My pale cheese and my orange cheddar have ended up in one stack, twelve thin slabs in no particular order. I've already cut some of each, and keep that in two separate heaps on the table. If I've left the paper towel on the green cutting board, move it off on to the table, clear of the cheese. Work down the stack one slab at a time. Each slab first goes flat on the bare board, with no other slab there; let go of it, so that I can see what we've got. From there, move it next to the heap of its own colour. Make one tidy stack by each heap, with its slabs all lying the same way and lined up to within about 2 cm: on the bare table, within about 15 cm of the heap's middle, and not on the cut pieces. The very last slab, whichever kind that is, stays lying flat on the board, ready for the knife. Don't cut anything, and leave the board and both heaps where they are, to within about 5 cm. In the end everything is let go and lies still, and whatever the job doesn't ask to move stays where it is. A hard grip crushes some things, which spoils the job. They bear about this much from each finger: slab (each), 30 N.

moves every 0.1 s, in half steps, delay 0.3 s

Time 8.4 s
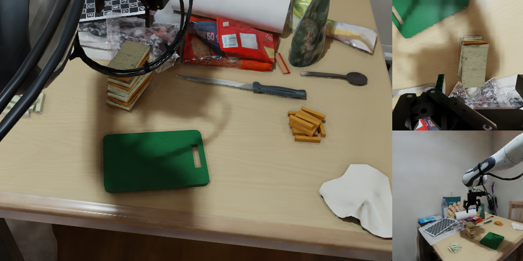C549 R476635429499600500406499533088e457544312

hold
hold
hold
hold
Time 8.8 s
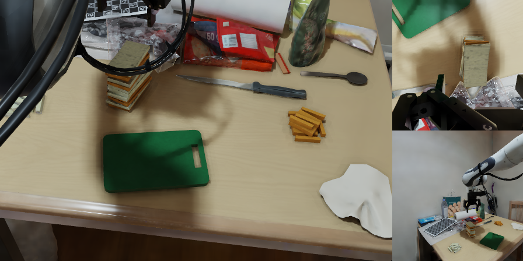C549 R477635429500600499406500534088e457544313

R498512504
R498524510
R498560523
R497590537
R499612545
R500622550
R502608543506500498500
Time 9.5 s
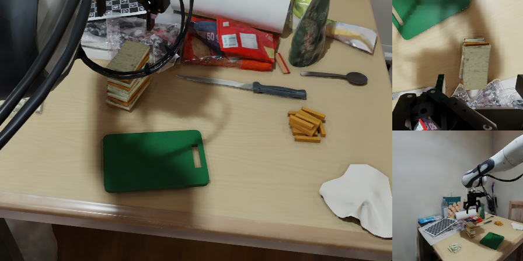C549 R476638429499600498406500534088e457547314

R503592534506500498500
R502562527507500499500
R501538523507500499500
R500516518507500499500
